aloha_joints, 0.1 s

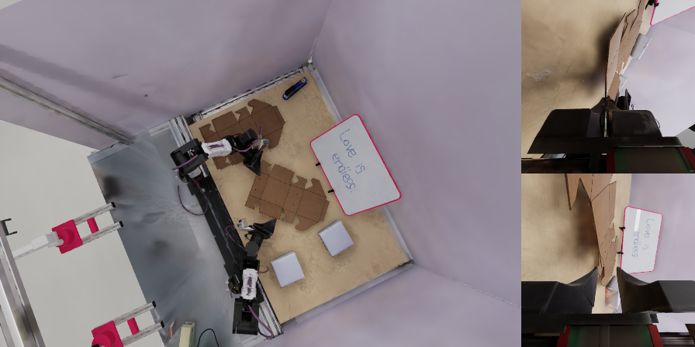R joints 59 77 11 44 17 -70, 237 -72 88, 71 61 -36, 42 6 91, 37. L joints 3 94 38 -3 53 -51, 292 166 73, 35 -78 -52, 42 -36 83, 2. Camera 236 43 1490, 4 8 -100, 89 -45 0
[0.053, 1.637, 0.655, -0.045, 0.923, -0.883, 0.02, 1.027, 1.343, 0.196, 0.771, 0.291, -1.225, 0.42]

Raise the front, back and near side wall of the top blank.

[0.053, 1.637, 0.655, -0.045, 0.923, -0.884, 0.00, 1.060, 1.131, 0.144, 0.558, 0.291, -1.206, 0.43]
